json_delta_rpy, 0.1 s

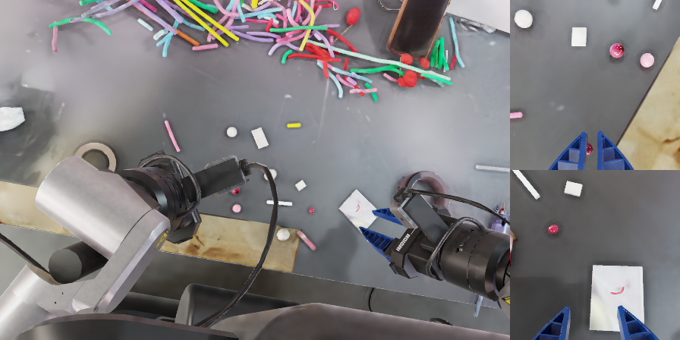R 222 -174 64, 25 39 -88, 85 -53 1, 33. L 213 135 67, 27 -39 -88, -82 -57 0, 7. Camera 100 233 855, 20 -23 -95, 16 -95 27

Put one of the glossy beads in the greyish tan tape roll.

{"right": {"position": {"x": -5.8, "y": 9.8, "z": 0.8}, "rotation": {"roll": 0.2, "pitch": 0.4, "yaw": 0.8}, "grip": 0.31}, "left": {"position": {"x": -0.5, "y": 13.7, "z": 1.7}, "rotation": {"roll": 0.1, "pitch": 0.1, "yaw": 1.6}, "grip": 0.03}}
